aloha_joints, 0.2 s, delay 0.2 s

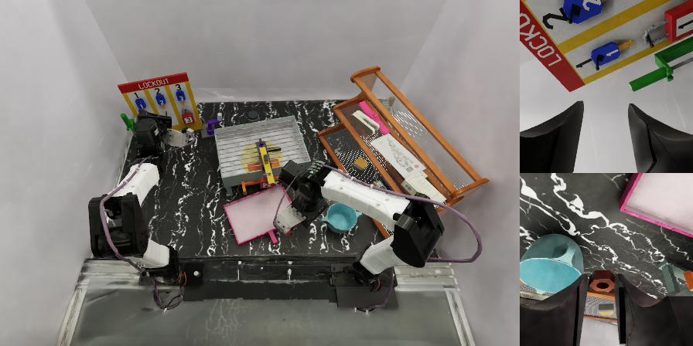R joints 48 84 64 -71 0 -86, 186 -147 111, 0 0 -100, 71 71 0, 29. L joints 5 84 50 19 -10 107, 452 409 243, 93 27 -26, -33 26 -91, 47. Camera -192 2 962, 51 2 -86, 1 -100 -2
[0.091, 1.468, 0.873, 0.324, -0.182, 1.866, 0.52, 0.846, 1.464, 1.126, -1.231, -0.002, -1.501, 0.31]

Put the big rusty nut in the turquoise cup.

[0.059, 1.310, 0.749, 0.272, -0.214, 1.846, 0.53, 0.604, 1.337, 1.033, -1.274, -0.006, -1.599, 0.00]
